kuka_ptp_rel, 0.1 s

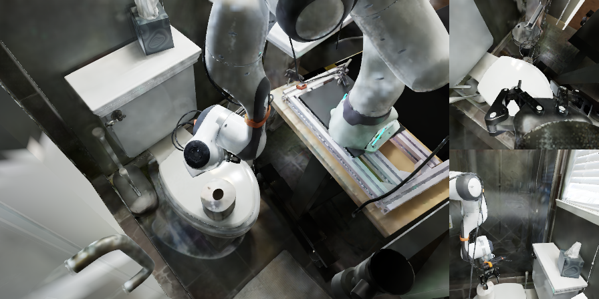R joints -16 45 -3 -127 -49 145 -15, 346 -194 272, -41 -34 -85, -69 72 5, 77. Camera 601 274 1161, -26 -46 -85, -87 48 0

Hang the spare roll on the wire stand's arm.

PTP_REL {A1 0.72, A2 0.50, A3 0.59, A4 0.91, A5 -0.59, A6 0.04, A7 -0.25}
GRIP(77.3)
